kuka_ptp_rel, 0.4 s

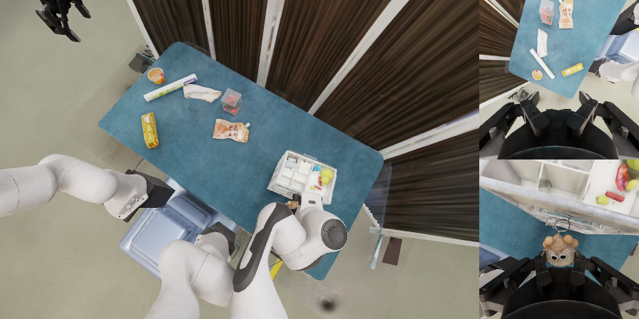R joints 7 -28 -44 -160 -18 140 -92, 325 -437 181, 10 9 -99, 47 -88 -3, 51. L joints 12 -20 10 -107 4 87 42, 394 441 517, 0 0 -100, -90 -43 0, 85. Camera 220 -248 976, 20 14 -97, 56 -83 0

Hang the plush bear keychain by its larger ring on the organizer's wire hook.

R: PTP_REL {A1 2.50, A2 3.17, A3 -4.98, A4 -3.72, A5 4.11, A6 10.65, A7 0.06}
R: GRIP(11.3)
